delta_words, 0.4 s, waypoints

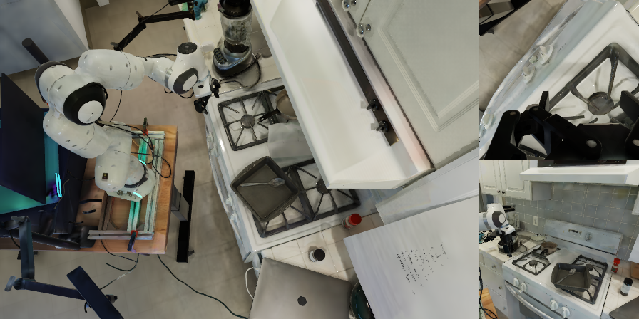R -123 1282 713, 17 98 -11, 53 0 85, 86. Camera 1404, 0 94 34, 100 0 0

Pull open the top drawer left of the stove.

R left 61 down 45 away 112 tipnear 3 ccw 23 tipright 15
